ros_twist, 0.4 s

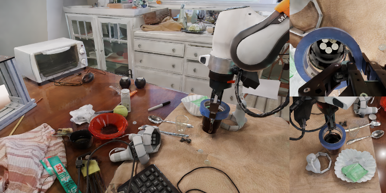R 474 -70 119, 0 0 -100, -13 99 0, 17. Camera 385 523 511, 47 -73 -50, -85 -53 -1

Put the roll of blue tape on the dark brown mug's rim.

twist: {linear: {x: -0.001, y: -0.001, z: 0.001}, angular: {x: 0.00, y: 0.00, z: 0.00}}
gripper: {position: 0.000}
